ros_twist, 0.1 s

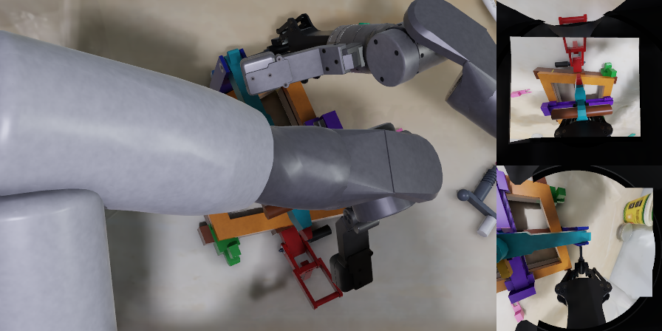R 538 16 103, 37 35 -86, 80 36 49, 15. L 341 9 108, 15 7 -99, -40 92 1, 22. Camera 178 198 848, 24 -18 -96, 1 -98 18

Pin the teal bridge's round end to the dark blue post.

right_twist: {linear: {x: -0.015, y: 0.046, z: 0.002}, angular: {x: 0.00, y: 0.00, z: 0.00}}
right_gripper: {position: 0.000}
left_twist: {linear: {x: 0.000, y: 0.000, z: 0.000}, angular: {x: 0.00, y: 0.00, z: 0.00}}
left_gripper: {position: 0.010}
